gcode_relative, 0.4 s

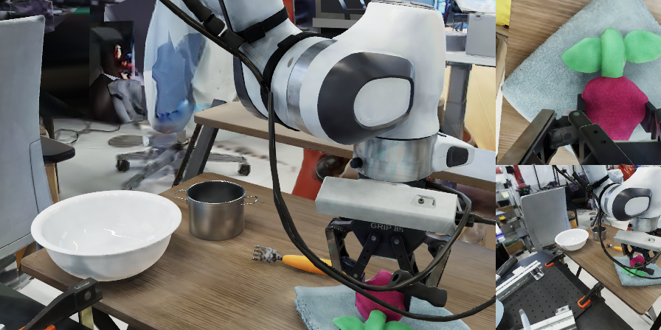R 563 -131 45, -1 -1 -100, -25 97 -1, 51. Camera -37 -376 459, 75 56 -36, 60 -80 0

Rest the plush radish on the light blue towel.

G91 G1 X0.3 Y0.4 Z0.3 A0.0 B0.0 C0.0 S11.9
